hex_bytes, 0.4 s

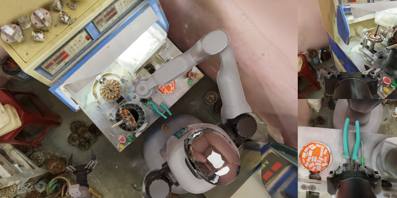R -5 1328 179, 4 100 -4, -66 0 -75, 26. L -333 1177 -103, -17 58 79, 98 0 21, 101. Camera 1344, -1 99 13, 100 1 0

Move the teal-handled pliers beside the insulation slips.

8157FD76E809805801FFF800800800800800800000
